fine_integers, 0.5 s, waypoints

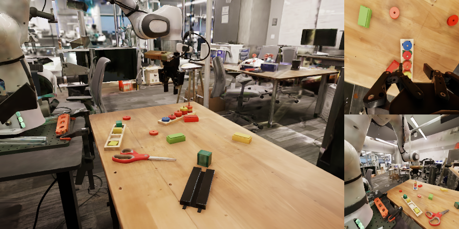R 582 42 138, -3 -4 -100, -51 86 -2, 52. Camera 329 -934 389, 24 91 -34, 97 -26 0
58249,4162,13809,8204,-29950,413,5188

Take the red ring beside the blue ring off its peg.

58869,3950,5807,8971,-30121,25,5174
